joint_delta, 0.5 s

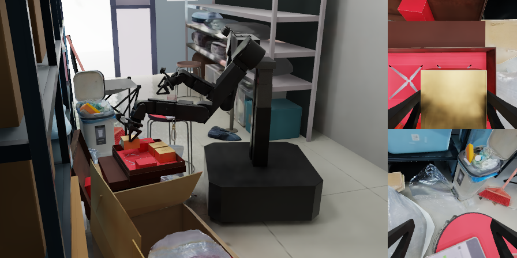R joints -9 8 1 -113 3 1 64, 580 -247 219, 84 -12 -52, -2 -98 19, 99. L joints 38 1 -9 56 -3 29 -72, 708 212 85, 37 23 -90, 36 -93 -9, 80. Torso joints 220. Base. Camera 426 2026 790, -2 -94 -34, -100 3 0

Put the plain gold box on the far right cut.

R500500500500500500500499 L500504505455516499556497 B500500500
